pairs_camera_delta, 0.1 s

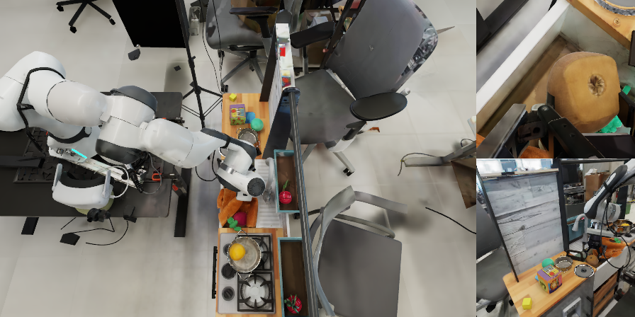R 0 73 1187, -19 -8 98, 79 -60 10, 63. Camera 1096, 0 -40 -92

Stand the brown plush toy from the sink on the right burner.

position x=+0 y=-3 z=-53 rotation rx=+0.0 ry=-0.4 rz=+0.3 grip=-40
